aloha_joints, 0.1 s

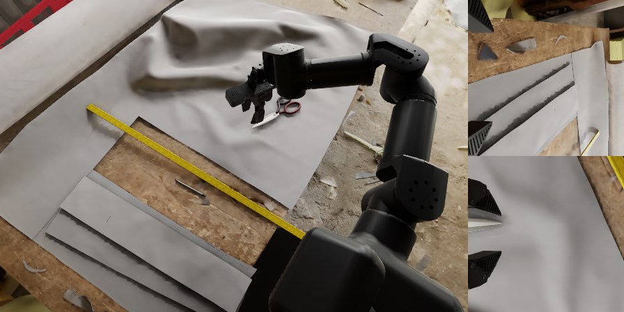R joints -100 -80 111 -108 -29 49 56, 438 -432 95, 9 8 -99, 90 -44 4, 49. L joints 30 16 37 -150 15 64 -36, 370 335 127, 78 -23 -59, -26 -97 3, 108. Camera 190 51 1034, 21 -31 -93, -84 -55 0
[0.525, 0.272, 0.647, -2.613, 0.266, 1.111, -0.632, 1.00, -1.738, -1.404, 1.931, -1.882, -0.504, 0.858, 0.970, 0.45]

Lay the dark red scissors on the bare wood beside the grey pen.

[0.525, 0.272, 0.647, -2.613, 0.266, 1.111, -0.632, 1.00, -1.621, -1.495, 1.912, -1.809, -0.349, 0.721, 1.053, 0.46]
